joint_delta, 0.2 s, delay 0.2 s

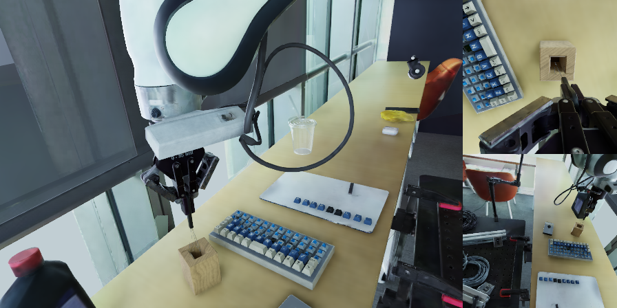R joints 20 44 3 -84 -4 129 47, 670 281 174, 3 0 -100, 38 93 1, 8. Camera 352 557 450, 56 -72 -41, -81 -57 -9

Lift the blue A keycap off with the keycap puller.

R488419488415526524574492
